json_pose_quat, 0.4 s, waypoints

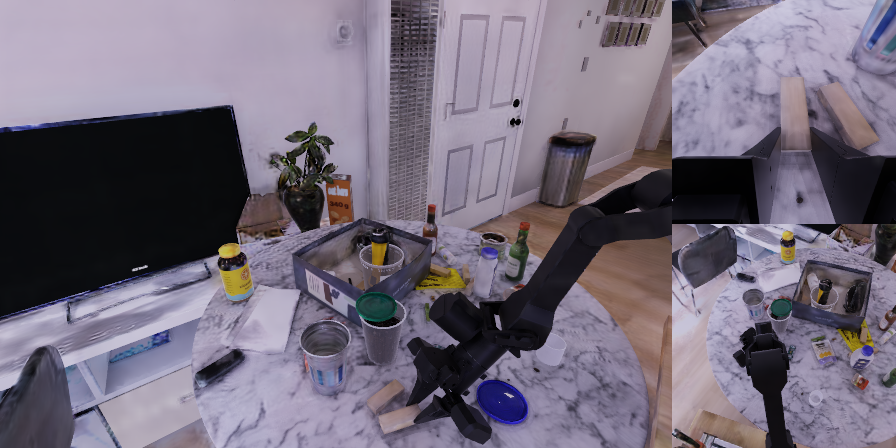R 360 265 28, 35 62 -71, 87 -49 0, 22. Camera 171 609 582, 66 -62 -43, -70 -71 -5
{"arm": {"position": [0.360, 0.265, 0.028], "rotation": [0.193, -0.798, -0.466, -0.330], "gripper": 0.022}}

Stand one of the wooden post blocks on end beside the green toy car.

{"arm": {"position": [0.356, 0.283, 0.079], "rotation": [0.117, -0.724, -0.583, -0.350], "gripper": 0.017}}
